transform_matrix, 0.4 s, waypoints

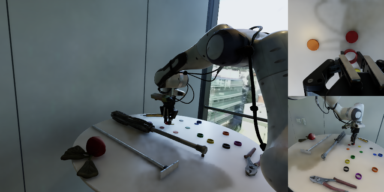R 617 -269 32, -1 1 -100, 99 -12 -1, 33. Camera 18 470 347, 74 -66 -16, -66 -75 4
matrix: 0.122 0.993 -0.006 0.617 0.993 -0.122 0.011 -0.269 0.010 -0.007 -1.000 0.032; gripper: 0.033

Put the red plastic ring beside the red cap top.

matrix: 0.127 0.992 -0.004 0.621 0.992 -0.127 0.007 -0.270 0.006 -0.005 -1.000 0.014; gripper: 0.000
